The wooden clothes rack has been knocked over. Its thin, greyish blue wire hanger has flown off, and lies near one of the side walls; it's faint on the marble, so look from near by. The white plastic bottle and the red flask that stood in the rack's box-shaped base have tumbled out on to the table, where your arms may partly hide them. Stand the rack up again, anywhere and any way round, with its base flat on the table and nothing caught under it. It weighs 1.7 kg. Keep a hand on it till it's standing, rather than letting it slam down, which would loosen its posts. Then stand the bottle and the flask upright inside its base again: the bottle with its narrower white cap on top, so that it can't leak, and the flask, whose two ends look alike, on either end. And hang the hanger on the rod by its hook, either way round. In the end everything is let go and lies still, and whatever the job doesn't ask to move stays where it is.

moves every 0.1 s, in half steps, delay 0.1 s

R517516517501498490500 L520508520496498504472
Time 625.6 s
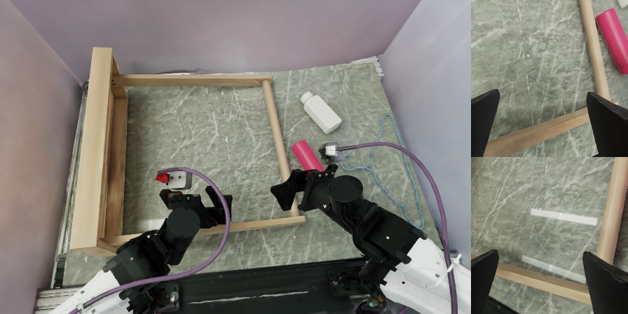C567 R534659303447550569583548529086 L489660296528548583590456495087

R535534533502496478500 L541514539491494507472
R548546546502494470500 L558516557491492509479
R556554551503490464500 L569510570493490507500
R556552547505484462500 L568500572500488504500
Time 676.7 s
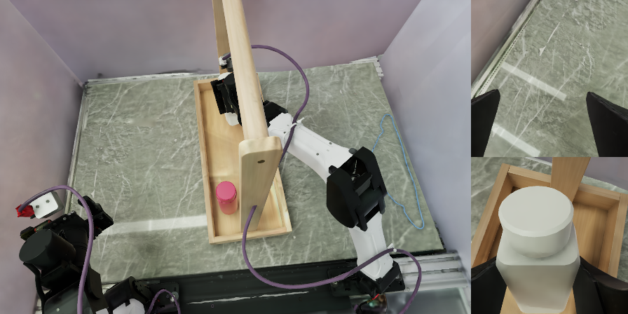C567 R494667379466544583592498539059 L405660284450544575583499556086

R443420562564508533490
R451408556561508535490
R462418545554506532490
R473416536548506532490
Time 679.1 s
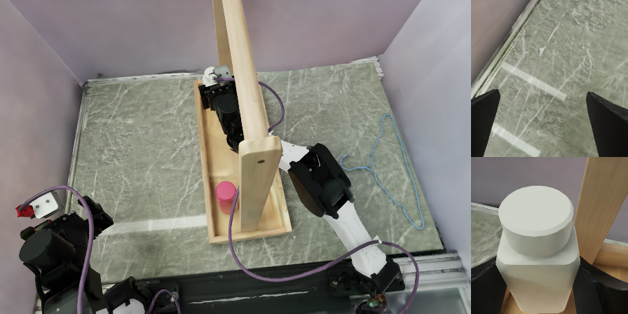C567 R482668390465502594594500535059 L405660284450544575583499556086

R500494500
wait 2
R502520500498500498490
R502536500
R502546500496500498490
R502558500
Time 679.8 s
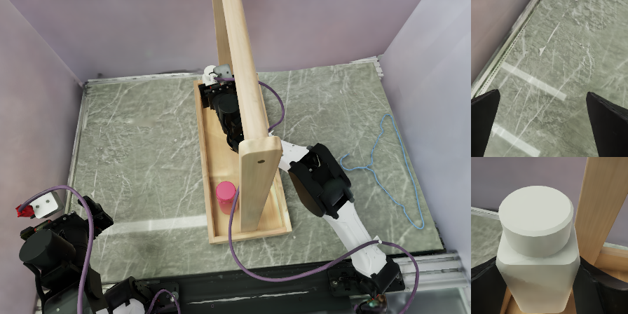C567 R482667391465500594594501535059 L405660284450544575583499556086

R502568498492498495490
R502578498492498495490
R502584498491500493490
R504584498491500493490
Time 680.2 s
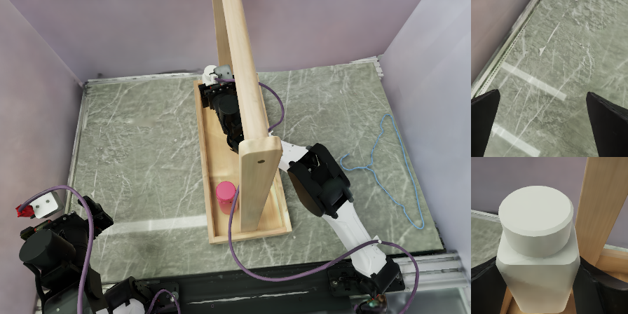C567 R482667391465499594594501535059 L405660284450544575583499556086

R504586496489500493490
R504582496489498493490
R504578496490498495490
R504572496490500495490
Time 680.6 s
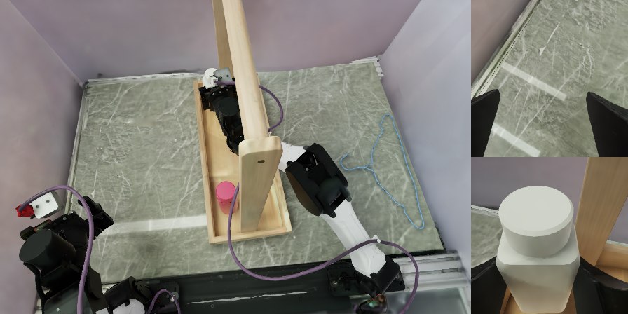C567 R482671391465500594594501535059 L405660284450544575583499556086

R504570494490498495490
R504570494491498493490
R504566494491498493490
R506566494491500493490
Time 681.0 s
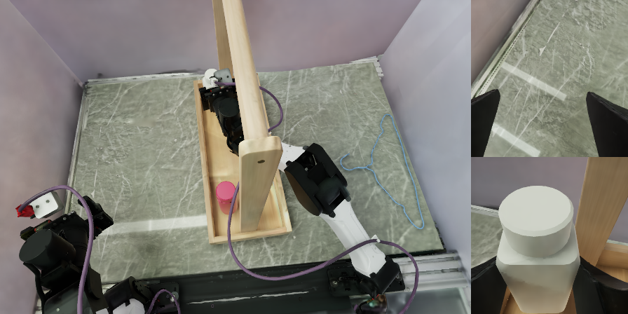C567 R482671391465499594594501535059 L405660284450544575583499556086

R504568494491498493490
R504566494491500493490
R504554496490498495490
R502528498494498498490
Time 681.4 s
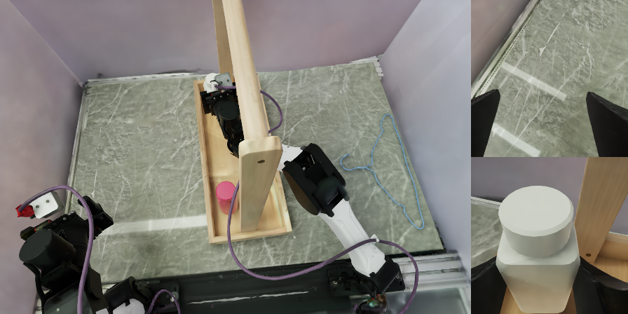C567 R482677391465502594594500535059 L405660284450544575583499556086

R502512498
R500512496
R498512496
R498512498
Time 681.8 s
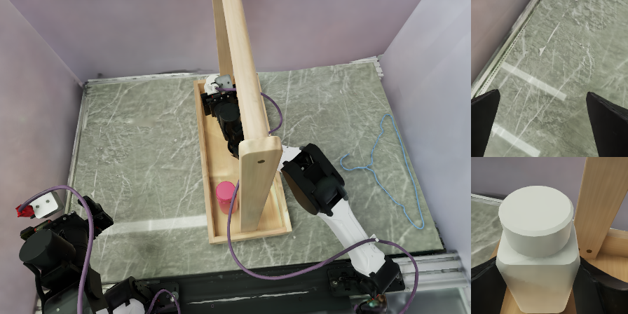C567 R483678390465502594594501535059 L405660284450544575583499556086

R498510498
R498512498
R498512498
R500510498
R498510498
R498510498
R498510498496500498528
R500510498496500498528
R500510498496500498527
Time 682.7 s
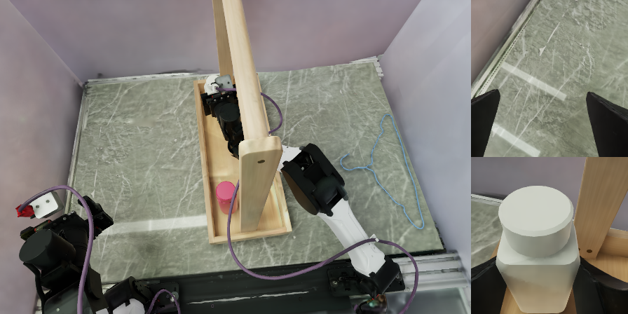C567 R482679390464503593593501536071 L405660284450544575583499556086

R504500502
R506490504
R506488504506504500500
R504488504506504500500
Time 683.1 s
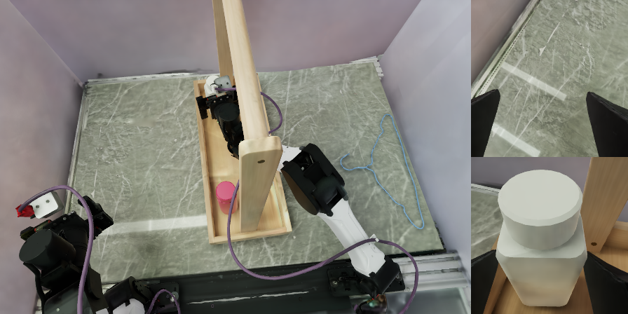C567 R482681390463506593593501537086 L405660284450544575583499556086

R507472493
R509458483
R517440469
R517408463506502502500
R526374446504502506500
R537360433498502506500
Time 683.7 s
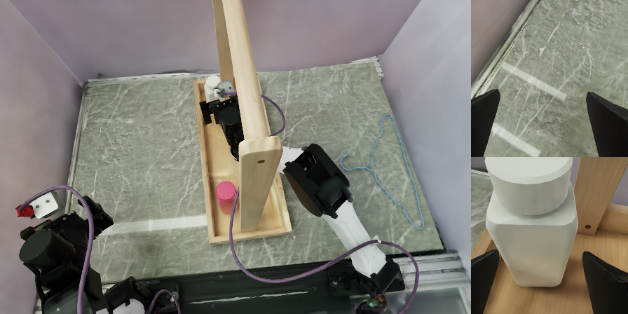C567 R486682385464511593593499536086 L405660284450544575583499556086

R557408438482506501500
R568462451468508497500
R552504472470508498500
R562554481460510493500
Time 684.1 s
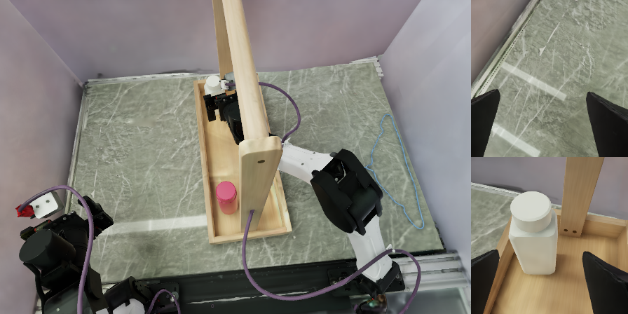C567 R491665376464514592593503536086 L405660284450544575583499556086

R577570492455512490500
R574556498460512493500
R584530501462512497500
R586510499464512499500
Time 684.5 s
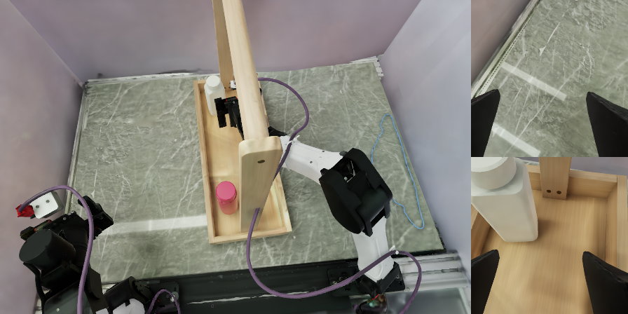C567 R501676375471533590595504530086 L405660284450544575583499556086

R579504494466510501500
R587500497466512501500
R591500497466514501500
R591498497466514501500
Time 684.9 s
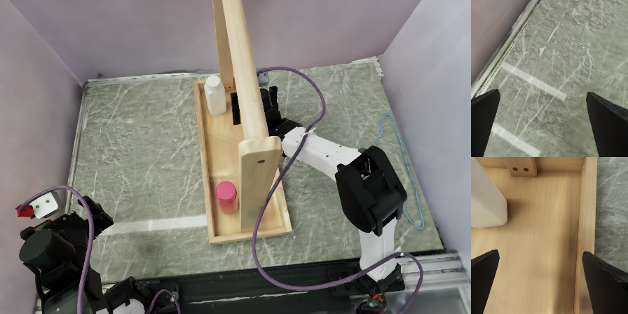C567 R513679376477548585597507523086 L405660284450544575583499556086

R594488500466514501500
R592476501468516503500
R592468501469516506500
R564466497480510504500
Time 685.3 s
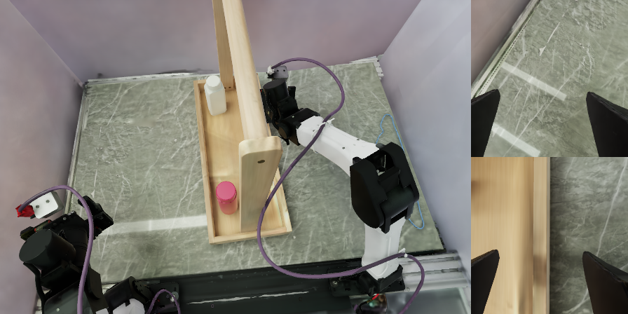C567 R528683376484563576599509513086 L405660284450544575583499556086

R567472491478510504500
R569476487476510504500
R583476489472512504500
R597478490470516504500
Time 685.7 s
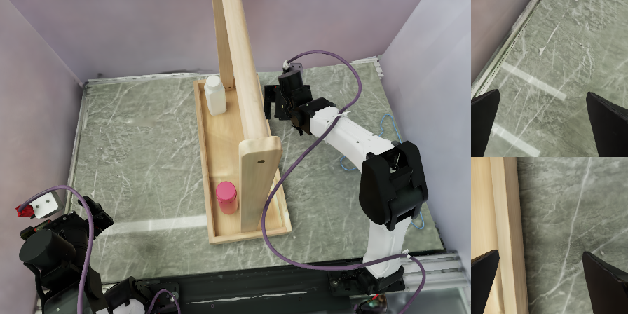C567 R538684375488572568599510506086 L405660284450544575583499556086

R602482484468516503500
R592490477466516501500
R587498469464514501500
R585504465462514501500
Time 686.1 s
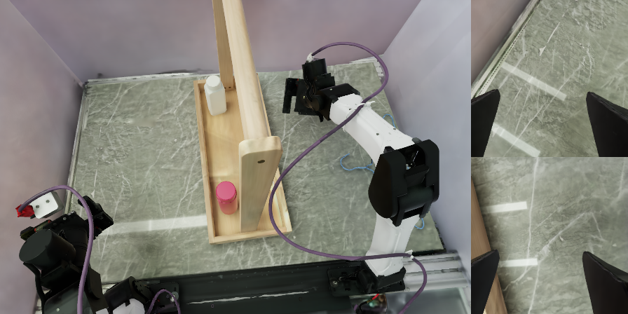C567 R554682375493581559599511496086 L405660284450544575583499556086

R583516463460512501500
R590526459456514500500
R592534457454514502500
R588534453456512502500
